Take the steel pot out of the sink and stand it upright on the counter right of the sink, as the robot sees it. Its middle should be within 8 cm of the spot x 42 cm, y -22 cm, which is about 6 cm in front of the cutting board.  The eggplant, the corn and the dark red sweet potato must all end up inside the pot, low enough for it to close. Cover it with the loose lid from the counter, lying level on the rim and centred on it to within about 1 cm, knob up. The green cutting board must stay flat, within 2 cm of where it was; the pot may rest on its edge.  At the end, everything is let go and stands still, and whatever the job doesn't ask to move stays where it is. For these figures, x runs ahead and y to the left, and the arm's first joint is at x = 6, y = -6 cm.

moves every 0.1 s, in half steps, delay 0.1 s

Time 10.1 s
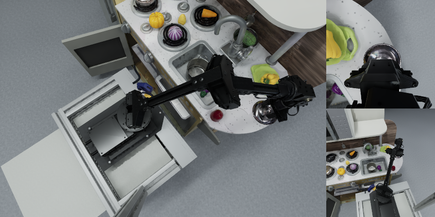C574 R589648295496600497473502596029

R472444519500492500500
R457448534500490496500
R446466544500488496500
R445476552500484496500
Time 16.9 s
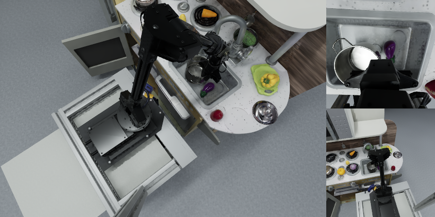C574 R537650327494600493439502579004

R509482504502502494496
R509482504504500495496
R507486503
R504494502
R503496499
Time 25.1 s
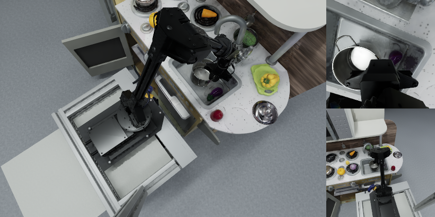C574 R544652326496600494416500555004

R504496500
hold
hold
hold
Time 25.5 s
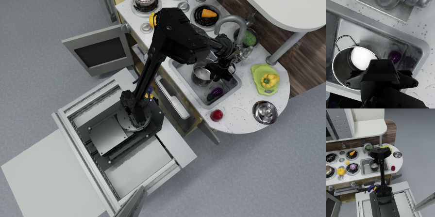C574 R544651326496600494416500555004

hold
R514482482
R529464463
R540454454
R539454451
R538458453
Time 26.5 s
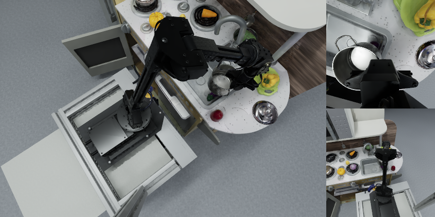C574 R559635309498600495416501554004

R543492440
R542506444
R536518452
R527520464
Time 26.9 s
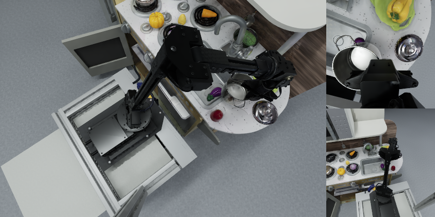C574 R568633298500600495416502555004

R517528477
R509534484
R505532489
R504528495
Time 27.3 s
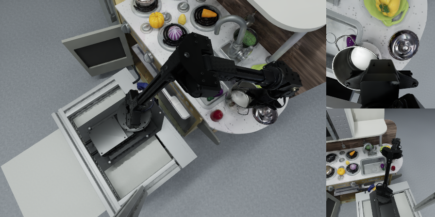C574 R570637295497600495417500555004

R503526499
R500526500
R497526501
R496528500
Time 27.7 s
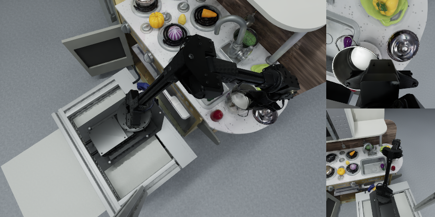C574 R571639295499600495417501555004

R497526501
R497520501
R497516501
R497514501
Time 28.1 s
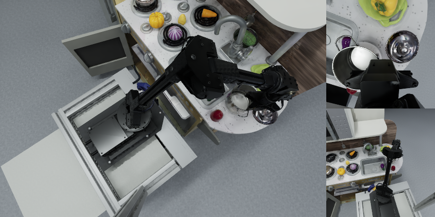C574 R572640295499600495417502555004

R497514501
R497514501
R497512501
R497512501
R497506501
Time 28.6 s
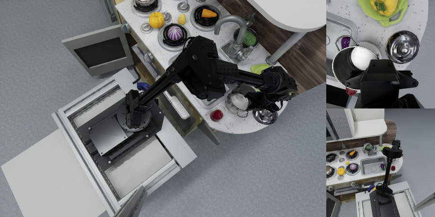C574 R572641294499600495417502555004

hold
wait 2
R500502500500500500518
R499502502500500500518
R498500499500500500513
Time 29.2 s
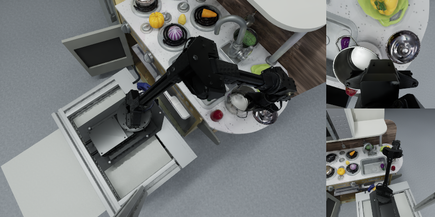C574 R572641294499600495417502555019

hold
hold
hold
R502470501
R504440500
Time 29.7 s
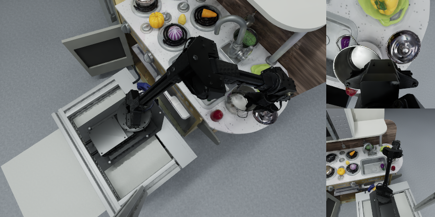C574 R571641294498600495417501555021

R490434513498506499500
R483438530496512494500
R466456544494516493528
R456472557493518495528
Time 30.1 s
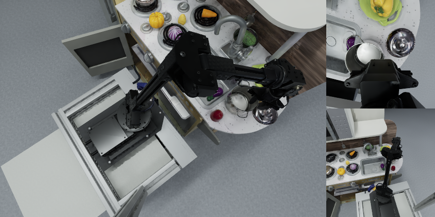C574 R569631297499600494424504564034

R448484565493516497515
R451484562492516492500
R451488562494516493500
R451492562494514493500
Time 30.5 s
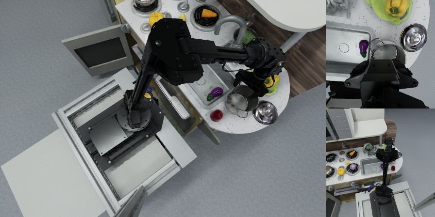C574 R559629309499599488435509576048

R455510559492516492500
R456524557494516493500
R463538551493514495500
R468548545493514497500
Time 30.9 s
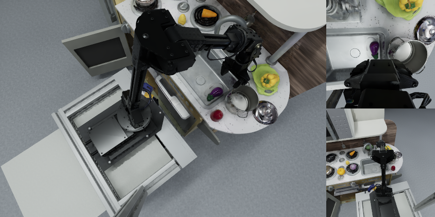C574 R551634319503599483448516584048

R474558535493516497500
R475570526492518499500
R483570514492518499500
R487564505492514499500
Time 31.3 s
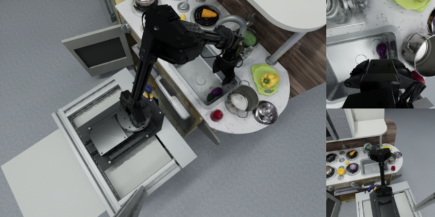C574 R548646324503598479462521590048

R491548500494510499500
R494540498496508500500
R498534495496508498500
R496530494496506500500
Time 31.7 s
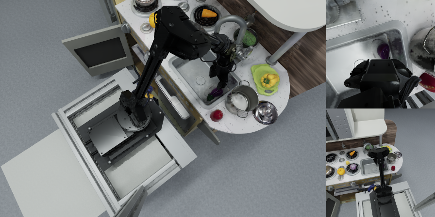C574 R548655324503597476470524592048

R497518497
R499516497
R501516498498502499500
R500516496
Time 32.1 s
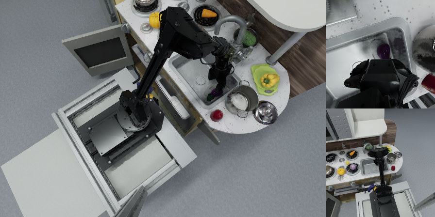C574 R548658323503597474471525592048

R501516494
R501516494498502499500
R501516494
R498510495
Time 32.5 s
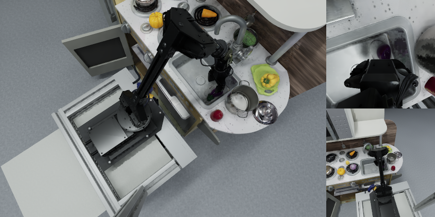C574 R548661323503597474471526592048

R498506499
hold
hold
hold
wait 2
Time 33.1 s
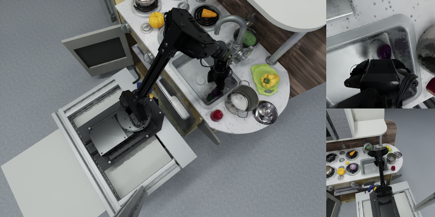C574 R548661323503596474472526592048

hold
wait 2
R503508499
R503516497
R503518497
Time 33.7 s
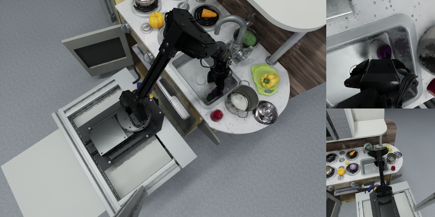C574 R548663322503596473471527592048

R503514497
R503514497
R503514497
R503512497
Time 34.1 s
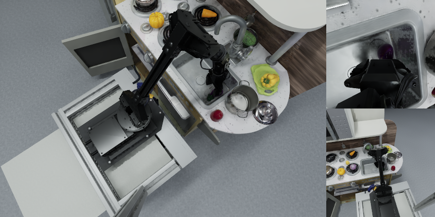C574 R548666322503596473470527592048

R502512496
R502510496
R502510496
R500510496
R502510496
R502510496
R499508497
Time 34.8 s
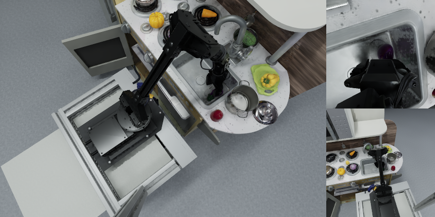C574 R548666322503596473472527592048

R499508497
R499508497
R499506497
R498506499
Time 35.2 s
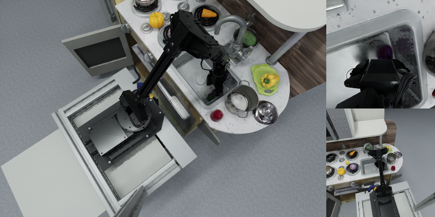C574 R549667321503596472472527592049

hold
R497500503
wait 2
R494498508
R488498519
R482498521
R479496528
R477496534
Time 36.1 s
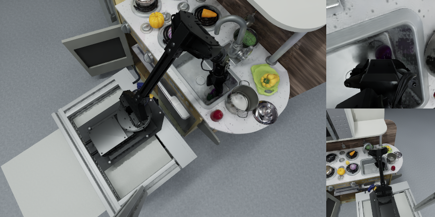C574 R548667323503596472473527592049

R477494534
R484486521
R492476509
R505470504512496503500
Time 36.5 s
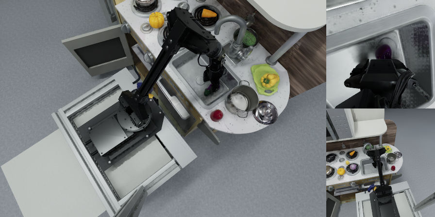C574 R545667326503596473472527592049

R513468499520490504500
R524466495523490503500
R529468493523492503500
R532468492523494501500
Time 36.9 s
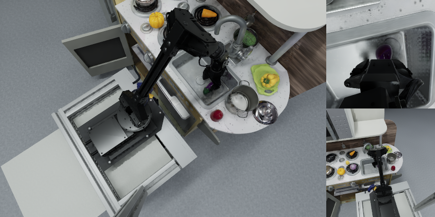C574 R545664327496599485459512590049

R531466494523492501500
R524472495513498499500
R515478496506504496500
R512480503504502495500
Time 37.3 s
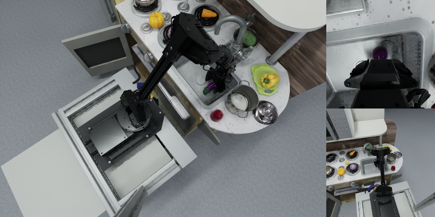C574 R547663325493600493455503589049

R508480501
R508480501
R510480502
R508484501
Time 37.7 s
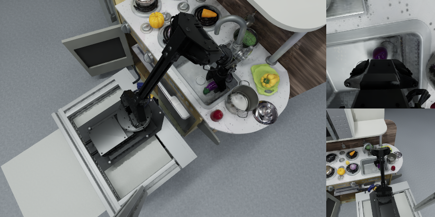C574 R547662326494600494456502590049

R504492500
R502496501
R502496501
hold
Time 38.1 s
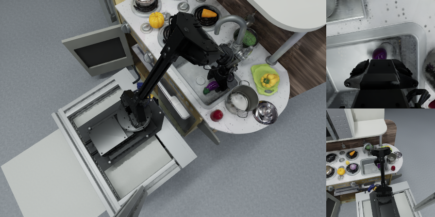C574 R548661326495600495456502590049

hold
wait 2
R499514508500494500500
R499526513500488500500
R497530516499488502500
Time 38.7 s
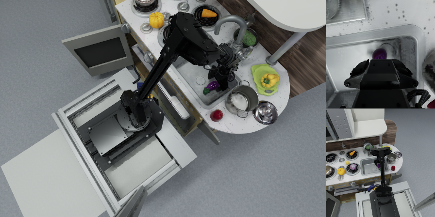C574 R549661326496600496453502588049

R493526510497492501500
R495524507
R495524507500494500500
R493528506499492502500
